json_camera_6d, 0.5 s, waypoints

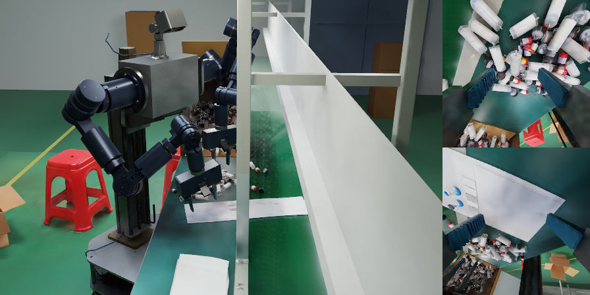R -65 201 1717, 11 76 64, -85 40 -33, 91. L -1 69 2009, 0 93 35, -86 18 -47, 61. Camera 842, 0 -94 -34
{"right": {"position": [-0.065, 0.201, 1.717], "rotation": [0.508, 0.510, -0.695, -0.855, 0.399, -0.332], "gripper": 0.091}, "left": {"position": [-0.001, 0.069, 2.009], "rotation": [0.503, 0.308, -0.807, -0.864, 0.176, -0.472], "gripper": 0.061}}

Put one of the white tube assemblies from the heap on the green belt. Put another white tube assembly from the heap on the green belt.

{"right": {"position": [-0.011, 0.133, 1.851], "rotation": [0.205, 0.765, -0.611, -0.978, 0.131, -0.164], "gripper": 0.091}, "left": {"position": [-0.001, 0.069, 2.009], "rotation": [0.503, 0.308, -0.807, -0.864, 0.176, -0.472], "gripper": 0.060}}
